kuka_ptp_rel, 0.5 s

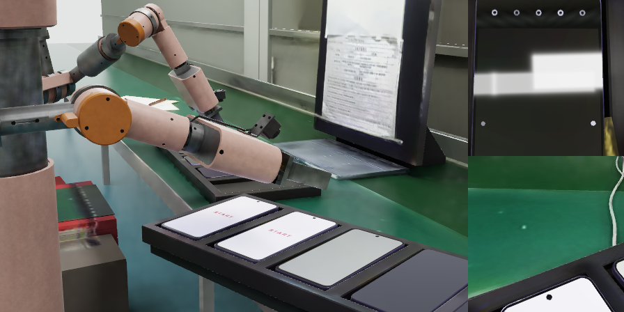R joints 60 -73 -80 -121 19 23 0, 368 -416 115, 94 -1 -35, 0 -100 2, 78. L joints -100 -92 149 -110 17 99 -52, 459 152 54, 49 -2 -87, -4 -100 1, 78. Camera -8 -1112 330, 36 90 -24, 93 -37 0

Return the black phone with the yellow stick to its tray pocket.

L: PTP_REL {A1 -0.77, A2 -7.83, A3 3.79, A4 6.43, A5 2.19, A6 -0.92, A7 -4.02}
